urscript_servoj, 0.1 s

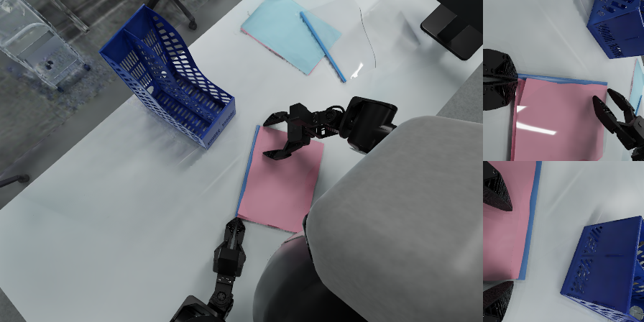R joints -3 -40 34 -108 -14 28 30, 374 -59 6, 32 69 -64, 89 -45 -3, 92. L joints 48 55 -31 -124 17 -1 20, 167 122 10, 66 -47 -59, -58 -81 0, 0. Camera 158 112 860, 20 -9 -98, -41 -91 0
servoj([-0.0440, -0.6929, 0.5978, -1.8814, -0.2472, 0.4809, 0.5262]) # right
rq_move(0) # right
servoj([0.8294, 0.9589, -0.5422, -2.1617, 0.2880, -0.0237, 0.3521]) # left
rq_move(255) # left

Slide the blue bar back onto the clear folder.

servoj([-0.0444, -0.6917, 0.6019, -1.8817, -0.2524, 0.4846, 0.5353]) # right
servoj([0.8294, 0.9589, -0.5422, -2.1628, 0.2880, -0.0219, 0.3528]) # left
